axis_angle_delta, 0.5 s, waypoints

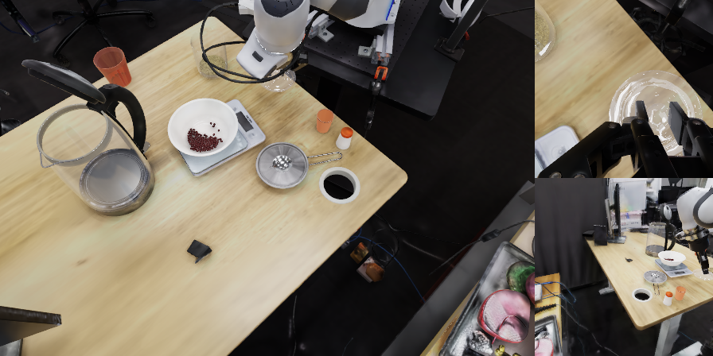R 337 -92 98, -37 -22 -90, -52 86 0, 27. Camera 866 188 715, -39 -22 -89, -50 87 0

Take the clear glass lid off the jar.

position: 1.0 2.0 -5.0; rotation: 0.05 -0.19 -0.98 1.8; gripper: 0.0
